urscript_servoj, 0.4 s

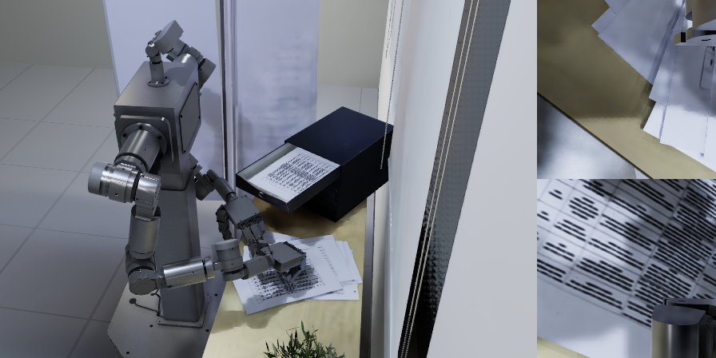R joints -103 94 -112 104 48 -39 121, 377 -173 46, -24 8 -97, -91 -36 20, 96, tips -59 -42 149, -89 -150 147, -67 -173 144, -6 -90 64. L joints -54 -111 -80 80 -96 -46 -30, 246 -14 26, -10 -5 -99, 88 -46 -7, 95, tips -60 62 142, -80 167 130, -60 197 128, -11 105 32. Camera 491 -1561 1374, -8 82 -56, 99 10 0
servoj([-1.7931, 1.6341, -1.9592, 1.8226, 0.8298, -0.6732, 2.1057]) # right
rq_move(58) # right
set_thumb([-0.059, -0.042, 0.149]) # right
set_index([-0.089, -0.150, 0.147]) # right
set_middle([-0.067, -0.173, 0.144]) # right
set_ring([-0.006, -0.090, 0.064]) # right
servoj([-0.9435, -1.9314, -1.3916, 1.3975, -1.6706, -0.8005, -0.5222]) # left
rq_move(67) # left
set_thumb([-0.060, 0.062, 0.142]) # left
set_index([-0.080, 0.167, 0.130]) # left
set_middle([-0.060, 0.197, 0.128]) # left
set_ring([-0.011, 0.105, 0.032]) # left

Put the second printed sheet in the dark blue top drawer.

servoj([-1.8329, 1.6338, -1.9617, 1.8711, 0.7851, -0.6891, 2.1255]) # right
rq_move(57) # right
rq_move(66) # left
